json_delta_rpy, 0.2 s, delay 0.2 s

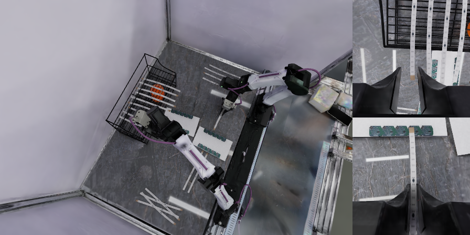R 205 -170 53, 8 83 -55, 100 -6 5, 8. L 504 127 219, 61 4 -79, 6 -100 0, 27. Camera 305 291 1142, 12 -28 -95, -91 -42 1

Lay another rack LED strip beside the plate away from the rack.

{"right": {"position": {"x": 0.3, "y": 0.9, "z": 1.0}, "rotation": {"roll": -0.1, "pitch": -0.3, "yaw": 0.0}, "grip": 0.00}, "left": {"position": {"x": -0.2, "y": -1.4, "z": 0.3}, "rotation": {"roll": 0.1, "pitch": -0.3, "yaw": -0.1}, "grip": 0.35}}
